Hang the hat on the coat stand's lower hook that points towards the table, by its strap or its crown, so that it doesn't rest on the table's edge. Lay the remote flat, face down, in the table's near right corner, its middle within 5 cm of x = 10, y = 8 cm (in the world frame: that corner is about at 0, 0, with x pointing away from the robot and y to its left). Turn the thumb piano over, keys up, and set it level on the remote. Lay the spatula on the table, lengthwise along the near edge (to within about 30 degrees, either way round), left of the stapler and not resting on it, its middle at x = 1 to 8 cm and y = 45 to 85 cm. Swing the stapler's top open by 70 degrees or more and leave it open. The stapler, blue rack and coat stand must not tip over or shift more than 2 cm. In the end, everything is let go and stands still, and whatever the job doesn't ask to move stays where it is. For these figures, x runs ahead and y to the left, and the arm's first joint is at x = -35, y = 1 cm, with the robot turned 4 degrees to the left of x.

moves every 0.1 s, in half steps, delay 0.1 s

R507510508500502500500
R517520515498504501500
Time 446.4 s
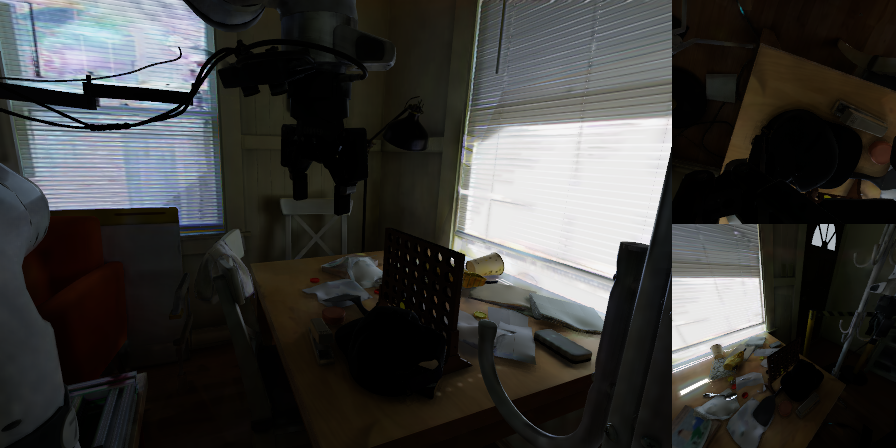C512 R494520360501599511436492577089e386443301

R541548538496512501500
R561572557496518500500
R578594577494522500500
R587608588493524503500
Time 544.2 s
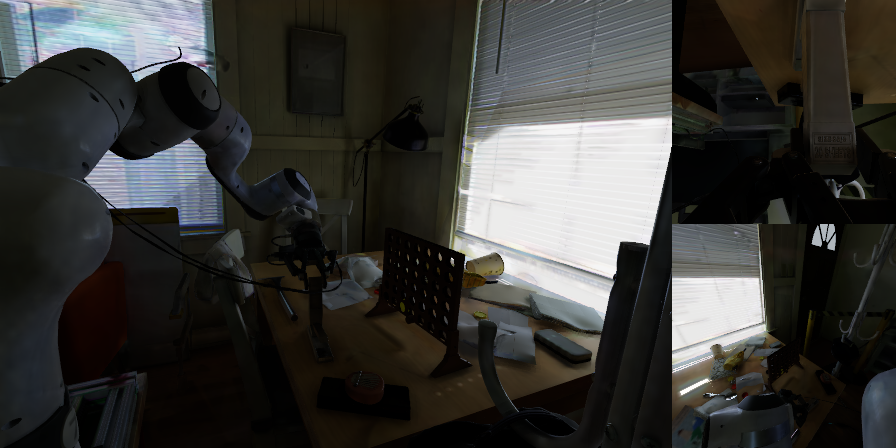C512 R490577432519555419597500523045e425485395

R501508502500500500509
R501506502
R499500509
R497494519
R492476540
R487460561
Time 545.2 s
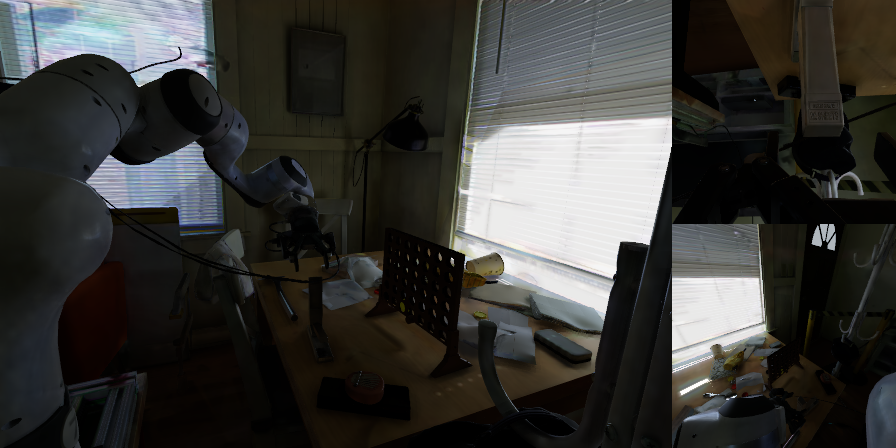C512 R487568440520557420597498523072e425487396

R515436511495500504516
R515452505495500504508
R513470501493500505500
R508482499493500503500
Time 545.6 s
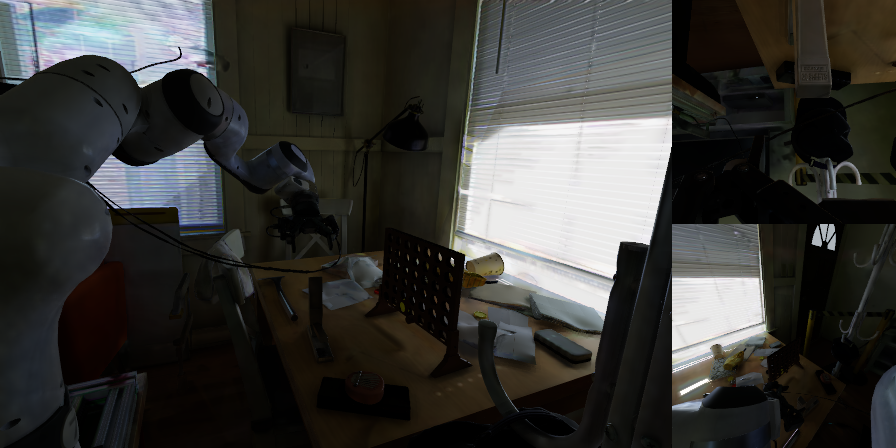C512 R488559443519557420598498522089e426488396

R508488499493498503500
R506492500493498503500
R506492500493498503500
R506492500493498503500
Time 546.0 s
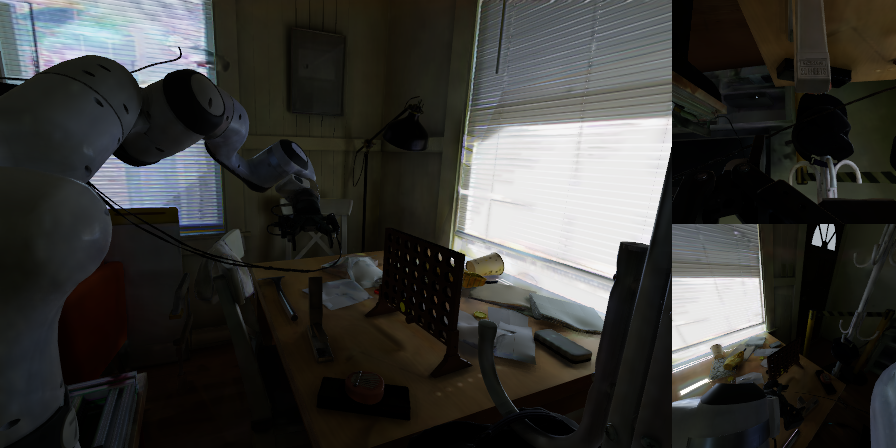C512 R488558443519557420598499522089e427488396

R508492503
R509494505
R507494506
R504494505
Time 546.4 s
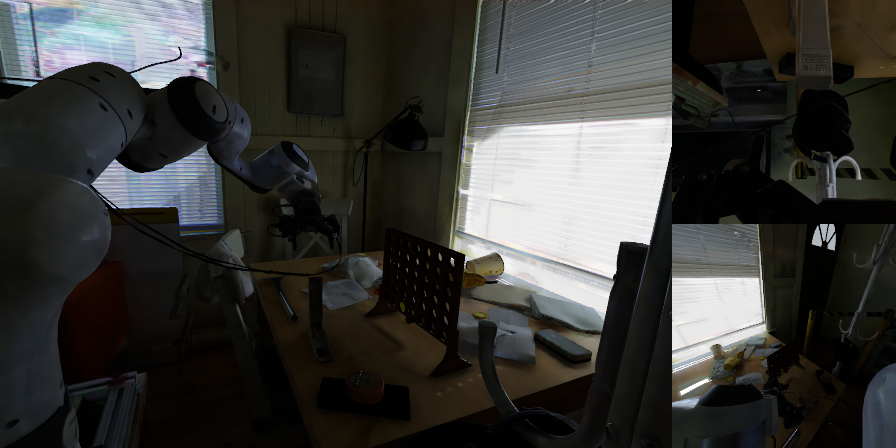C512 R488558442518555418598501522089e428490396

R501494502
hold
hold
hold
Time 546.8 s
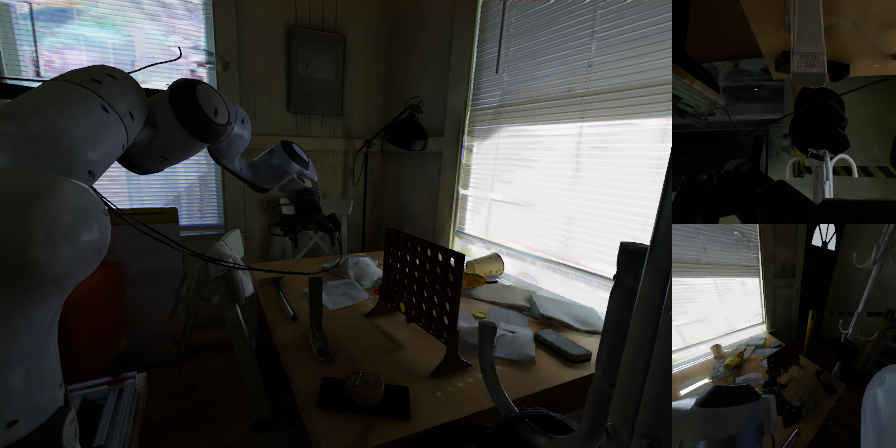C512 R489557443519555418597500523089e428491397

hold
hold
hold
hold
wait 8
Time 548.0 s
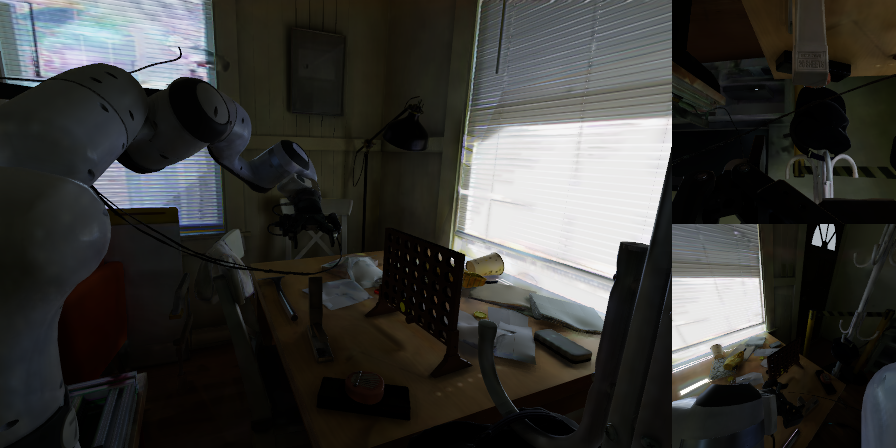C512 R489557443519555418597501522089e428491396

hold
hold
R501504502
R501502504
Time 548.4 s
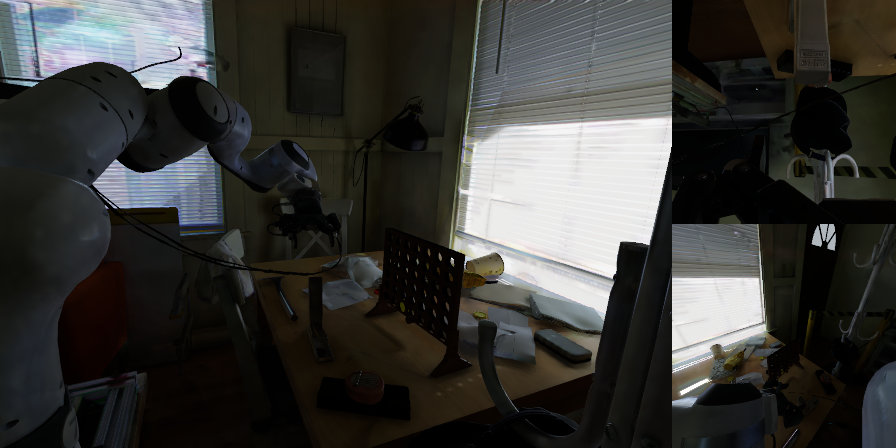C512 R488557442518555418597501522089e428490396

R501502504
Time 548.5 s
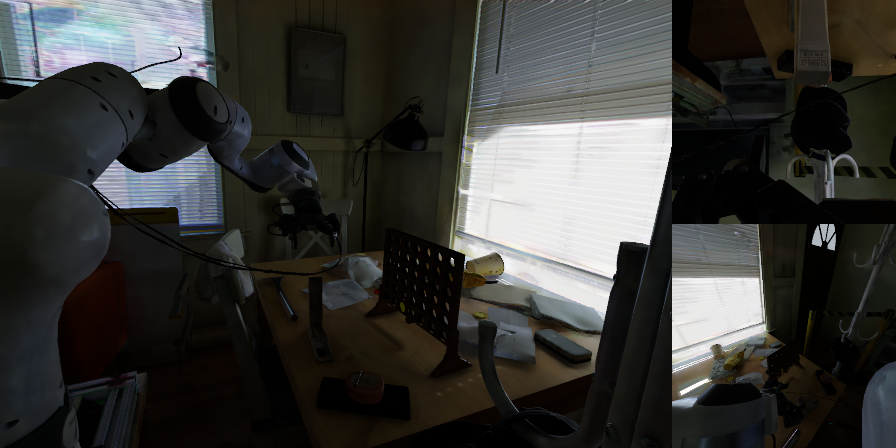C512 R488557442518555418597501522089e428490396

done
